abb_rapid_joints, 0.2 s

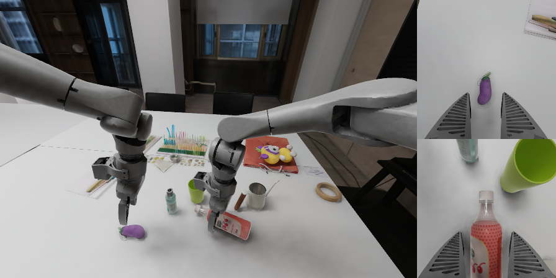R joints 46 -21 -111 -97 118 -63 -30, 456 -12 34, 14 3 -99, 89 -45 11, 101. L joints -78 44 141 -126 134 -61 45, 414 292 120, -1 24 -97, 100 0 -1, 67. Base. Camera 43 25 618, 87 0 -50, 0 -100 1
T_ROB_R: MoveAbsJ [45.6,-20.9,-110.7,-97.0,117.8,-63.4,-29.8], vmax, fine, tool0;
T_ROB_R: g_MoveTo 100.7;
T_ROB_L: MoveAbsJ [-78.3,44.1,141.4,-125.7,133.7,-61.3,45.2], vmax, fine, tool0;
T_ROB_L: g_MoveTo 67.3;
Set_base [0.0,0.0,0.0];

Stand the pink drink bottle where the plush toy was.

T_ROB_R: MoveAbsJ [45.5,-20.7,-110.9,-96.9,117.9,-63.0,-30.4], vmax, fine, tool0;
T_ROB_R: g_MoveTo 58.8;
T_ROB_L: g_MoveTo 67.7;
